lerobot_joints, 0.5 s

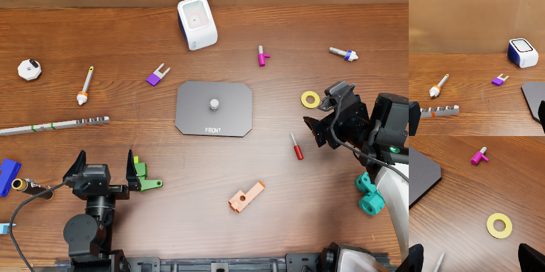R joints -12 75 42 -16 -28 -36, 352 -242 137, 68 33 -66, 52 -85 11, 78. L joints 4 1 2 -6 4 0, 244 248 178, 100 -1 -9, -1 -100 -1, 98. Camera 49 44 896, 31 -1 -95, -2 -100 0
{"right_j1.pos": -12.4, "right_j2.pos": 75.4, "right_j3.pos": 42.3, "right_j4.pos": -15.9, "right_j5.pos": -27.9, "right_j6.pos": -36.1, "right_grip.pos": 79, "left_j1.pos": 3.9, "left_j2.pos": 1.4, "left_j3.pos": 1.8, "left_j4.pos": -5.7, "left_j5.pos": 4.1, "left_j6.pos": 0.0, "left_grip.pos": 99}

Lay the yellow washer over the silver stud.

{"right_j1.pos": -19.2, "right_j2.pos": 100.0, "right_j3.pos": 58.0, "right_j4.pos": -21.0, "right_j5.pos": -37.2, "right_j6.pos": -53.7, "right_grip.pos": 79, "left_j1.pos": 3.9, "left_j2.pos": 1.4, "left_j3.pos": 1.8, "left_j4.pos": -5.7, "left_j5.pos": 4.1, "left_j6.pos": 0.0, "left_grip.pos": 99}
